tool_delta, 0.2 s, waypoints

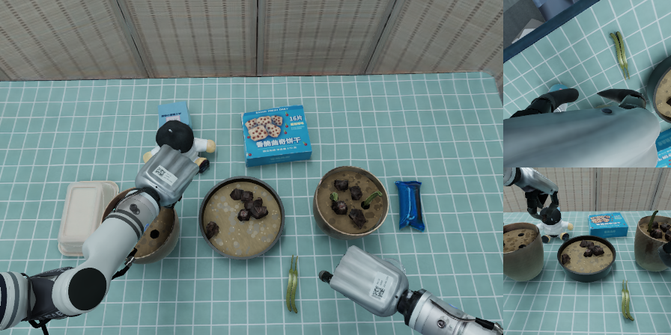R 172 711 60, 0 100 0, -88 0 47, 26, tips 1 104 120, -9 130 143, -13 84 77, -31 89 70, -47 89 61. L -153 694 238, 0 100 0, 47 0 88, 10, tips -3 97 117, 15 110 147, 17 85 87, 30 82 75, 47 84 65. Camera 861, -1 92 39, 100 1 0

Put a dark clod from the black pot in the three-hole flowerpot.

R500500500500500500506t500500499i500500500l500500500 L506491494500499500490t500500500
